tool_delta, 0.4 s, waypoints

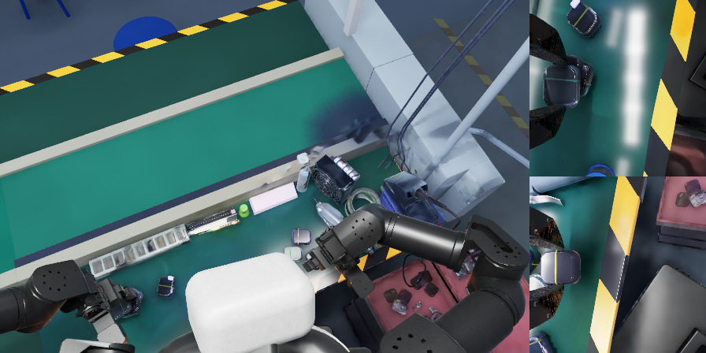R 148 1190 291, -10 99 12, -80 -1 -60, 44. L -374 1143 154, 1 100 0, -83 1 -55, 51. Camera 1227, 0 91 42, 100 0 0

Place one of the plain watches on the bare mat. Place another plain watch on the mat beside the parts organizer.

R452528437499498486487 L462540485500500501489
